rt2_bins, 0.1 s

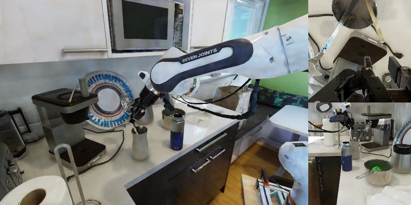R 666 53 250, 55 13 -83, -42 90 -14, 31. Camera 324 543 550, 41 -84 -36, -90 -43 -1

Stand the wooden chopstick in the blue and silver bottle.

0 126 133 129 121 128 124 162
